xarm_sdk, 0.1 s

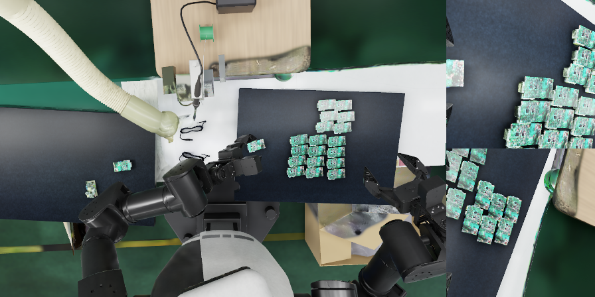R 270 -442 259, 53 23 -82, 38 -93 -1, 92. L 275 -117 90, 17 -61 -77, -97 -26 0, 55. Camera 453 -4 1176, -16 0 -99, -1 -100 0
right.set_servo_cartesian([270.2, -442.5, 258.6, -179.1, -35.3, 21.7])
right.set_gripper_position(850)
left.set_servo_cartesian([275.2, -116.6, 89.8, -179.7, -39.5, -75.3])
left.set_gripper_position(509)

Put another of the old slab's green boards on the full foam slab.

left.set_servo_cartesian([276.2, -117.5, 92.1, -179.7, -39.8, -75.2])
left.set_gripper_position(511)
